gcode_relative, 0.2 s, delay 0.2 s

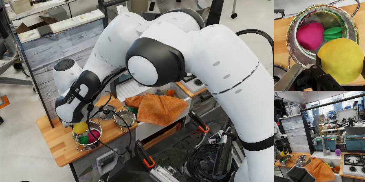R 590 287 101, 1 0 -100, 16 99 0, 57. Camera -83 422 992, 59 -36 -72, -52 -85 0

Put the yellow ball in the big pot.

G91 G1 X0.1 Y-0.1 Z-6.8 A0.0 B0.0 C0.0 S17.7
